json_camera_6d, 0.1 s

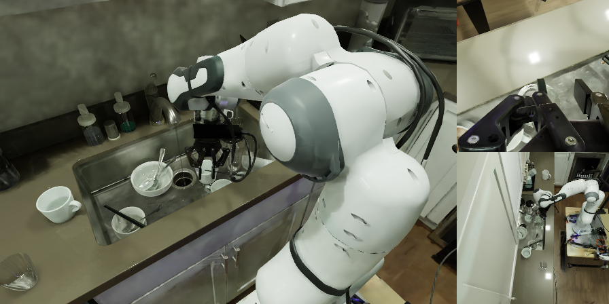R -67 71 842, -6 94 33, -97 2 -23, 36. Camera 705, 0 -73 -69
{"arm": {"position": [-0.067, 0.071, 0.842], "rotation": [0.221, 0.335, -0.916, -0.973, 0.017, -0.229], "gripper": 0.036}}

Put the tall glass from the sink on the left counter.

{"arm": {"position": [-0.044, 0.094, 0.925], "rotation": [0.312, 0.287, -0.906, -0.950, 0.092, -0.298], "gripper": 0.036}}
